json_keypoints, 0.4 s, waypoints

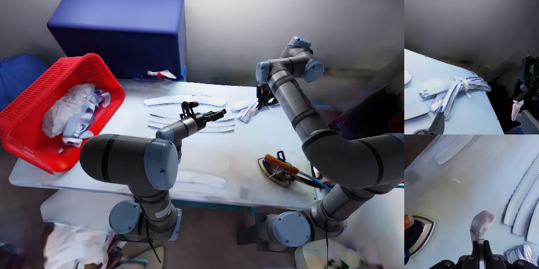R 515 -214 242, -33 29 -90, 80 60 -10, 8. L 475 -26 240, 65 -69 -31, -33 -62 71, 87. Camera -90 32 1072, 47 1 -88, 6 -100 2
{"right": {"points": [554.7, -248.5, 350.1, 503.8, -222.3, 243.7, 526.3, -205.5, 240.8]}, "left": {"points": [397.4, 57.4, 277.3, 457.9, -59.2, 278.5, 492.9, 7.4, 202.2]}}

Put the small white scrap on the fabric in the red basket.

{"right": {"points": [569.2, -84.7, 358.8, 507.4, -62.7, 257.8, 517.2, -45.3, 257.6]}, "left": {"points": [396.5, 56.8, 277.3, 457.2, -59.7, 278.6, 492.4, 7.0, 202.5]}}
